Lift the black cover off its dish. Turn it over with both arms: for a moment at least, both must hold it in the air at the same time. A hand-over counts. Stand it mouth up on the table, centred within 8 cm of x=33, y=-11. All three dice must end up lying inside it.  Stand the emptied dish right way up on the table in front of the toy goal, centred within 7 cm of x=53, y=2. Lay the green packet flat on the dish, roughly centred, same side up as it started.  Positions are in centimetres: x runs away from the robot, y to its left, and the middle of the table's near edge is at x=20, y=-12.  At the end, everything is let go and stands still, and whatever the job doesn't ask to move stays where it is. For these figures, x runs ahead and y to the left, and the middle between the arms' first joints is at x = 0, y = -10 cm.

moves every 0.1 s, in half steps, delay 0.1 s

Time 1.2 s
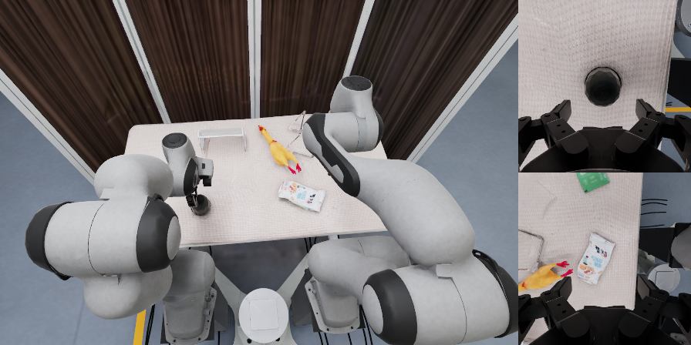C559 R553707383500600499508499400085e563623265 L435753377500600500506500400085e436615288

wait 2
L502528502
L502556502
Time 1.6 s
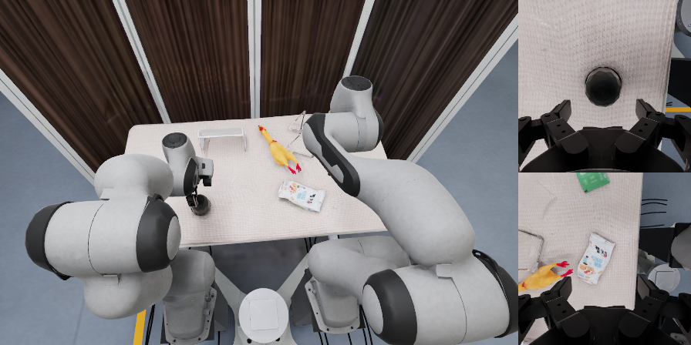C559 R553707383500600499508499400085e563623265 L436754377500600500506500400085e436615290

L500582500
L500580502
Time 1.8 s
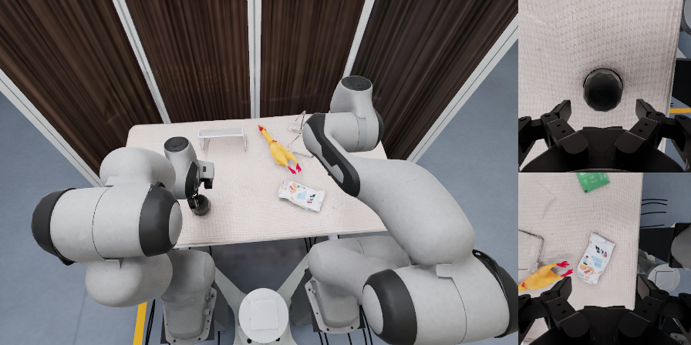C559 R553707383500600499508499400085e563623265 L436761377500600500506500400085e436615297

L500560504
L500546504
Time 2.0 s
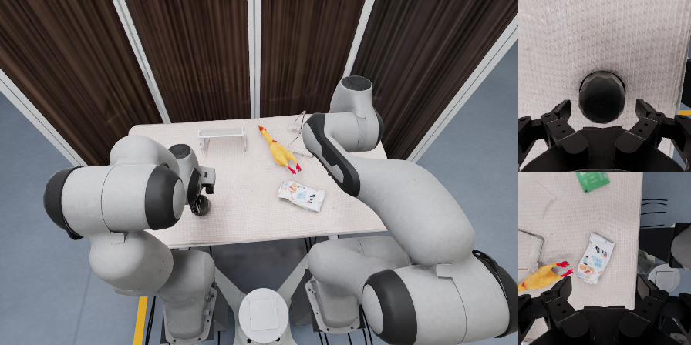C559 R553707383500600499508499400085e563623265 L436768377501600500506500400085e435616307

L500522504500500502460
L500506502500500502460
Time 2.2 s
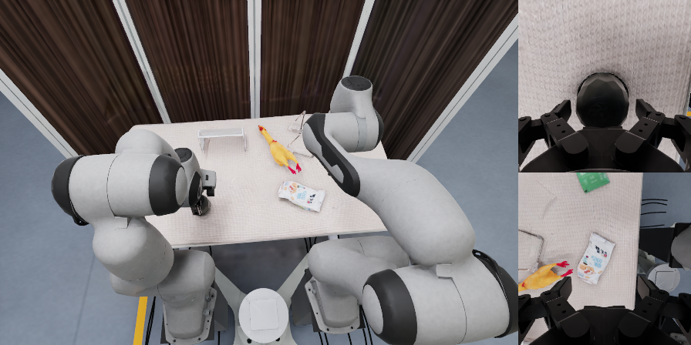C559 R553707383500600499508499400085e563623265 L436772377500600500506500400083e435617312

L500496502500498500460
L498498500500498500460
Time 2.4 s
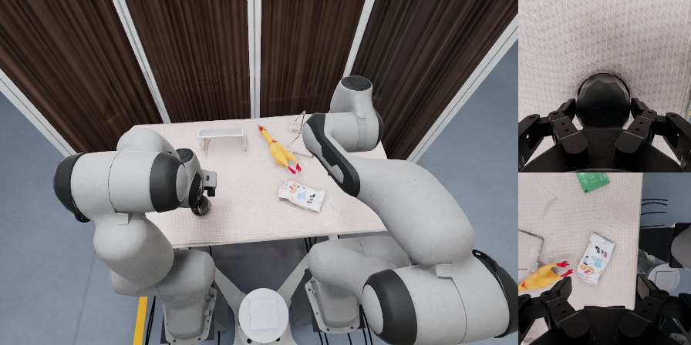C559 R553707383500600499508499400085e563623265 L436773378500600500506500400069e435618314

L498500498500500500460
L500500500500502500460
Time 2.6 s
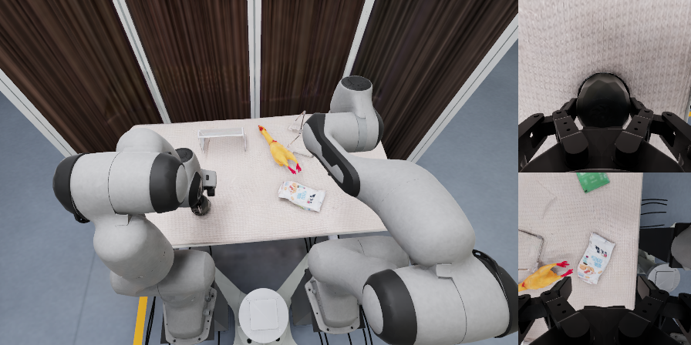C559 R553707383500600499508499400085e563623265 L436773377500600500507500400066e435617313

L500500500500500500460
hold
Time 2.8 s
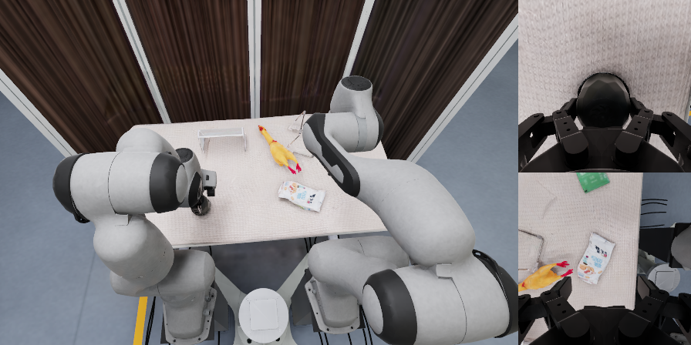C559 R553707383500600499508499400085e563623265 L436773377500600500506500400066e435617313

R473508506499500514500 L500470500
R449516510498500528500 L500438500
R418528519496500546500 L507416507502500482490
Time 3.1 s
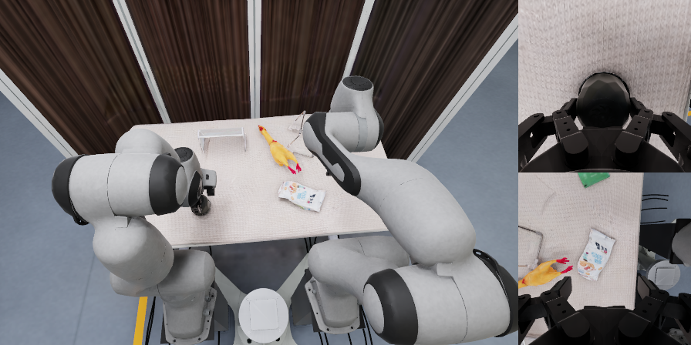C559 R547709383490599498508499400085e564622267 L436767378500600500507500400066e435616306

R406532522497500554500 L513422513501500464490
R394534525497500556500 L520448524503502444490
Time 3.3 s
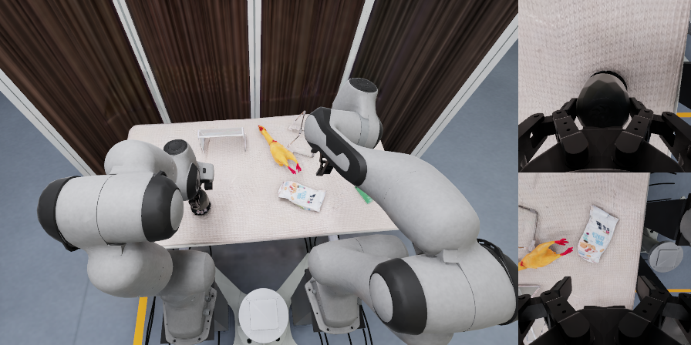C559 R540711385476597497508499400085e566621270 L437761379507600501507500400066e435615299

R392536525498502552500 L521460532503502438490
R383536526497502554500 L527462534504502432490
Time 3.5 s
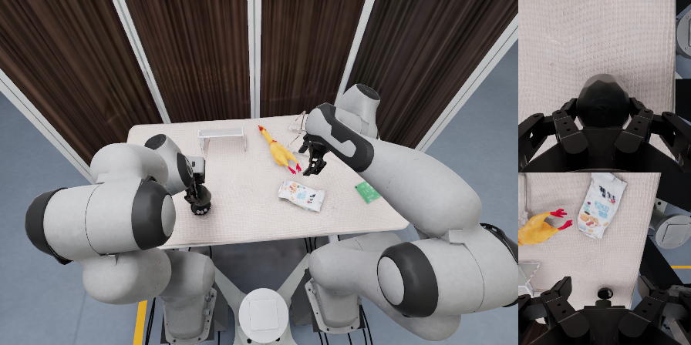C559 R527715387454589496508499400085e570619278 L439754382533594502507500400066e431615297

R383536528497500558500 L525464534504502432490
R383536528497500560500 L523462538506500434490
